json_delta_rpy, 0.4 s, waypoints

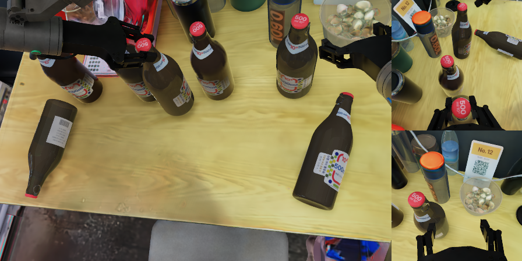R 462 -325 220, 78 22 -59, 27 -96 0, 72. L 453 1 248, 20 -74 -65, -97 -26 0, 29. Camera 149 -209 704, 31 24 -92, 6 -97 -23

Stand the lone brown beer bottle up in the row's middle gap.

{"left": {"position": {"x": 44.4, "y": 1.3, "z": -18.2}, "rotation": {"roll": -0.3, "pitch": -0.4, "yaw": 0.5}, "grip": 0.00}}
